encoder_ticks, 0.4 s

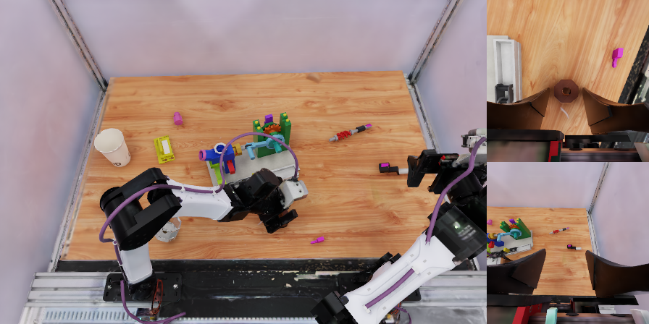R joints -56 34 53 -39 -55 -17, 205 -375 315, 98 1 -21, 1 -100 0, 85. L joints -58 104 50 9 10 10, 205 -65 24, 22 -67 -70, -95 -32 0, 70. Camera -179 3 955, 51 4 -86, 1 -100 -4
1410,2432,2647,1599,1427,1855,85,1389,3229,2618,2145,2156,2159,70

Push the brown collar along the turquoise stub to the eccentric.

1410,2432,2647,1599,1427,1855,86,1388,3237,2622,2141,2151,2163,29
